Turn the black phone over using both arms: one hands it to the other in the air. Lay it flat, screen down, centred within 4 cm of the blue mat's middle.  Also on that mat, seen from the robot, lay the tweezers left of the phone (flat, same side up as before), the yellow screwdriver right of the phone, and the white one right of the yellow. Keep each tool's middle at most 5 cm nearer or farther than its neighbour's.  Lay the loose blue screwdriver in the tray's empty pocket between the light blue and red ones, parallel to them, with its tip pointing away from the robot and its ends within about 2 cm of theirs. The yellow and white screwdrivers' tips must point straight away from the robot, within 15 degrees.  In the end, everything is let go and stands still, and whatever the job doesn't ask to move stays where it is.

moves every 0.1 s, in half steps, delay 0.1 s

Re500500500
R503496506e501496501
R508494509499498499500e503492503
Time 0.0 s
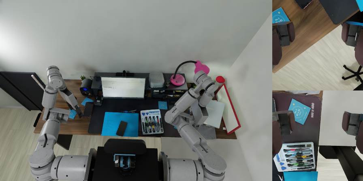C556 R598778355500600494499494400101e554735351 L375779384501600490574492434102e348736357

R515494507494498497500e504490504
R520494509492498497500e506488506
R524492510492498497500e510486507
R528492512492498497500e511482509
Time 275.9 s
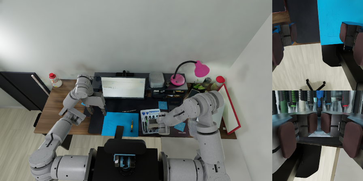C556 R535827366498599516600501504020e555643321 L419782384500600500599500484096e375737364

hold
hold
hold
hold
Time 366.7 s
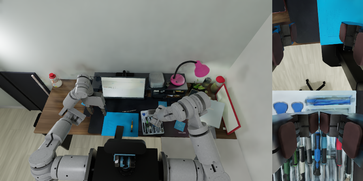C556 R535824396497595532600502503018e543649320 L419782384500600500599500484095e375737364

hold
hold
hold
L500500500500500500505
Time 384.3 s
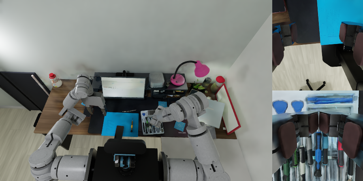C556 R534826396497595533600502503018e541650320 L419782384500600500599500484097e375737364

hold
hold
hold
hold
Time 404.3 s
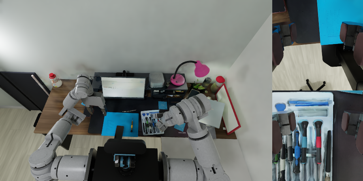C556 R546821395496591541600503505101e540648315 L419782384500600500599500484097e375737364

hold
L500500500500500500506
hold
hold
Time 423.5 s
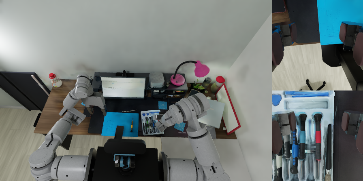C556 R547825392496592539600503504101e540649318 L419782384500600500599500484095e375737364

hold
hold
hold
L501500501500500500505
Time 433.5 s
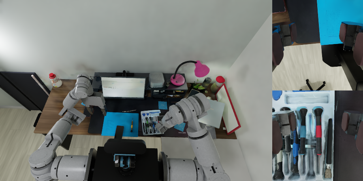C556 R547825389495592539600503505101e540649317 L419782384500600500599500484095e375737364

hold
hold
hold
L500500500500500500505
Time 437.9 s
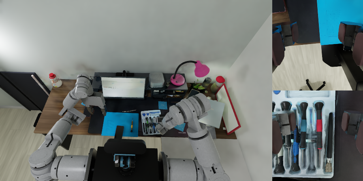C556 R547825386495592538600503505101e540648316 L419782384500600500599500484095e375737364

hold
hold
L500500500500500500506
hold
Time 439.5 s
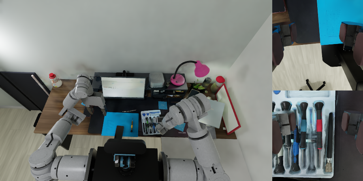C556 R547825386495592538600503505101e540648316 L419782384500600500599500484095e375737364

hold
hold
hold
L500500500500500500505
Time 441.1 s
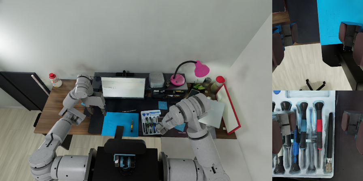C556 R547825386495592538600503505101e540648316 L419782384500600500599500484095e375737364

hold
hold
R500498503500500500500
R499496504
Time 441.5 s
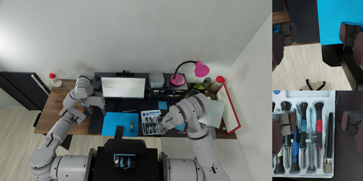C556 R547825386495592538600503505101e541648316 L419782384500600500599500484095e375737364

R500480500
R500464497
R494472489497500500468
R489488480494500500468 L500500500500500500505
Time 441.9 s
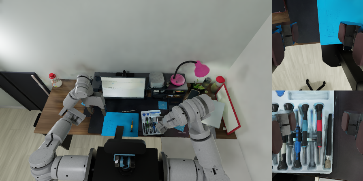C556 R547821385496593537600502505084e542644313 L419782384500600500599500484095e375737364

R488494476
R488494476494500500500
R492496483 L500500500500500500506
R490498484496500501500
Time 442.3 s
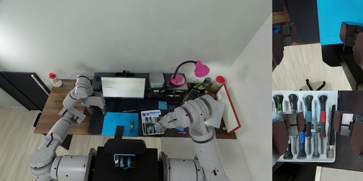C556 R545820380496594533600502505068e544642310 L419782384500600500599500484096e375737364

R489502477494500500500
R488502476493500499500 L500500500500500500507
R488502476493500499500
R486502477494500500500
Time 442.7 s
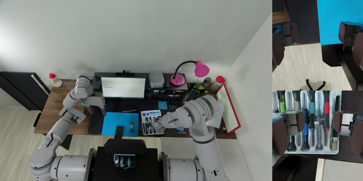C556 R543820375497596528600502505068e545640310 L419782384500600500599500484093e375737364

R487502479494500500500 L500500500500500500505
R489502480494500500500
R493500487
R494500489497500500500
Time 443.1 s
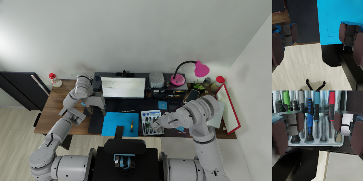C556 R541821370497597525600502505068e545640309 L419782384500600500599500484095e375737364

R493502487
R493502487497500500500
R493500487496500499500e517496509
R493500487e518494510
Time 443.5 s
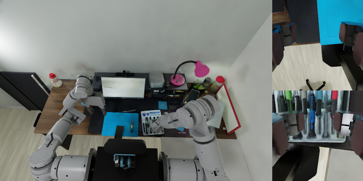C556 R539820368498597523600501504068e545640309 L419782384500600500599500484094e375737364

R493502487497498500500 L500500500500500500505
R496502490
R494500491497500500500
R497500491e513498507 L500500500500500500505
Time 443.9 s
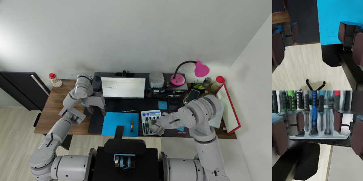C556 R538821366498598521600501504068e547639309 L419782384500600500599500484095e375737364

R496500493
R496502493497500500500
R497502497e511500509 L500500500500500500507
R497500497
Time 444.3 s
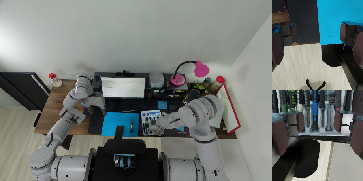C556 R538821364498598519600501504068e547639310 L419782384500600500599500484096e375737364

R497500494
R497500494 L500500500500500500506
R499500496
R499500496497500500500e511498509
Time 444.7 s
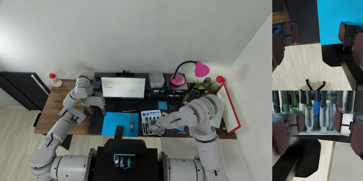C556 R537821364498598519600502504068e548639310 L419782384500600500599500484093e375737364

R497500497e514498511 L500500500500500500505
R496500496
R497500494
R499502496 L500500500500500500505
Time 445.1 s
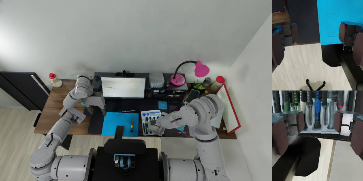C556 R537821363498598518600501504068e549638311 L419782384500600500599500484095e375737364

R497502497
R499500496497500500500e511500509
R499500496e514498509
hold
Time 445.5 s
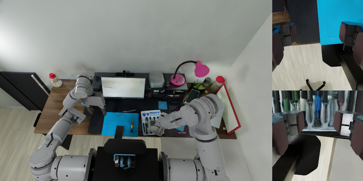C556 R537821362498599517600501504068e549638311 L419782384500600500599500484095e375737364

hold
hold
hold
L501500499500500500505
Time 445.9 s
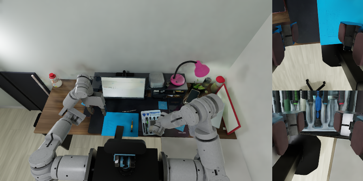C556 R537821362498599516600501504068e550638311 L419782384500600500599500484095e375737364

hold
hold
L500500500500500500507
hold
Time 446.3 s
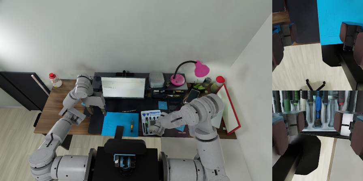C556 R536821362498599516600501504068e550638311 L419782384500600500599500484096e375737364

hold
L500500500500500500506
hold
hold
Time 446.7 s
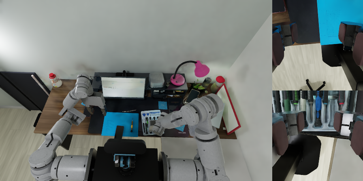C556 R536821362498599516600501504068e550638311 L419782384500600500599500484093e375737364

L500500500500500500505
hold
hold
hold
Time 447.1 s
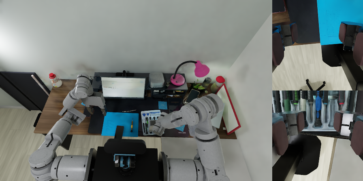C556 R536821362498599516600501504068e550638311 L419782384500600500599500484095e375737364

hold
hold
hold
hold
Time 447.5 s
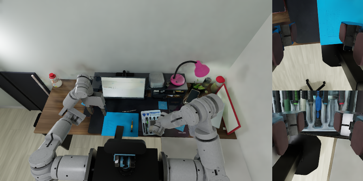C556 R536821362498599516600501504068e550638311 L419782384500600500599500484094e375737364

L500500500500500500505
hold
hold
L500500500500500500506
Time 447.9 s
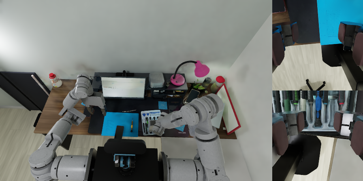C556 R536821362498599516600501504068e550638311 L419782384500600500599500484095e375737364

hold
hold
L500500500500500500506
hold
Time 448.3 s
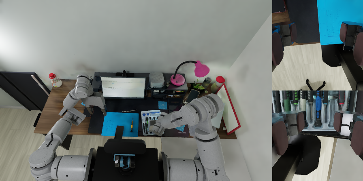C556 R536821362498599516600501504068e550638311 L419782384500600500599500484096e375737364

hold
L500500500500500500506
hold
hold
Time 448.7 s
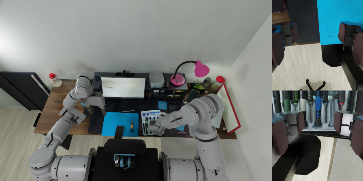C556 R536821362498599516600501504068e550638311 L419782384500600500599500484093e375737364

L500500500500500500505
hold
hold
hold
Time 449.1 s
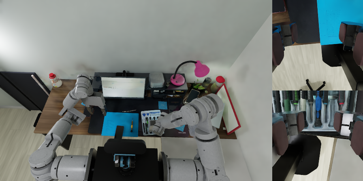C556 R536821362498599516600501504068e550638311 L419782384500600500599500484096e375737364

hold
hold
hold
hold
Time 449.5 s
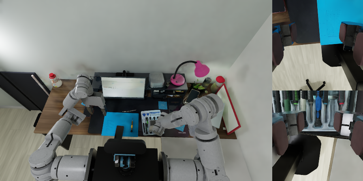C556 R536821362498599516600501504068e550638311 L419782384500600500599500484094e375737364

L500500500500500500505
hold
hold
L500500500500500500505
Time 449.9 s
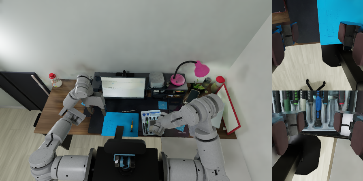C556 R536821362498599516600501504068e550638311 L419782384500600500599500484095e375737364

hold
hold
L500500500500500500507
hold
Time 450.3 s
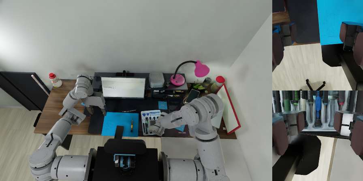C556 R536821362498599516600501504068e550638311 L419782384500600500599500484097e375737364

hold
L500500500500500500506
hold
hold
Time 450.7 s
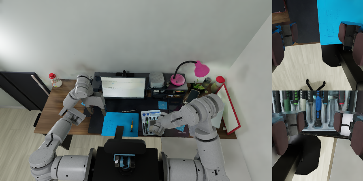C556 R536821362498599516600501504068e550638311 L419782384500600500599500484093e375737364

L500500500500500500505
R500502500500500500460
R499504501500500500460
R500504500
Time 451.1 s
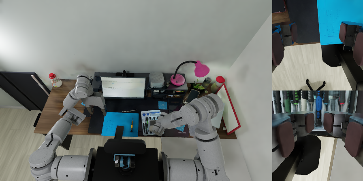C556 R536821361498599516600501504027e550639311 L419782384500600500599500484097e375737364

R501504499
R500506500
R499506499
R499504499
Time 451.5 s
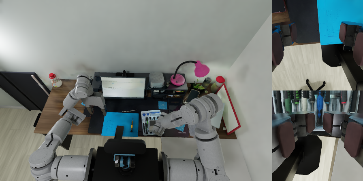C556 R536822361497599516600502504027e550639312 L419782384500600500599500484094e375737364

R500504500 L500500500500500500505
R500504500
R500506500
R499506501501502499500 L500500500500500500506
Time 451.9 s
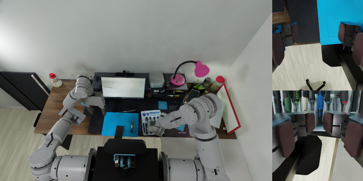C556 R536823361497599516600502504028e549640312 L419782384500600500599500484095e375737364

R499506499
R499504499e499502504
R500504500e504502507 L500500500500500500507
R501504499
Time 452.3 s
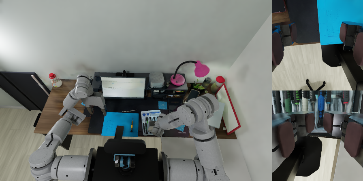C556 R535824362498599517600501503028e547640312 L419782384500600500599500484096e375737364

R501504499
R500506500 L500500500500500500505
R500506500
R500506500
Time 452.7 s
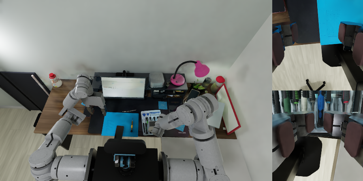C556 R535825361498599517600501503029e546641312 L419782384500600500599500484093e375737364

R500504500 L500500500500500500505
R500504500
R500504500
R501506499
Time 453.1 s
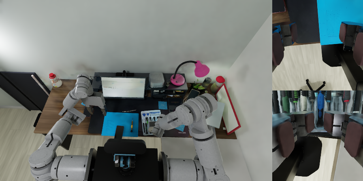C556 R535826361498599517600501503029e546642313 L419782384500600500599500484096e375737364

R500506500
R500506500
R499506499
hold
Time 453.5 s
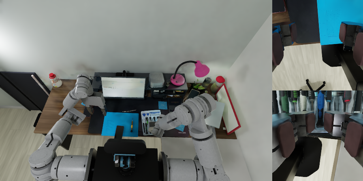C556 R535827361498599517600501503028e545642313 L419782384500600500599500484094e375737364

R501502499 L500500500500500500505
R500500500
R500500500
L500500500500500500506
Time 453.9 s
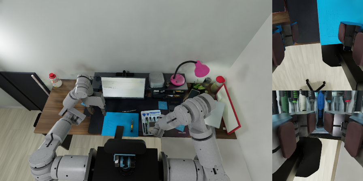C556 R535827361498599517600501503027e545643313 L419782384500600500599500484095e375737364

hold
hold
L500500500500500500507
hold
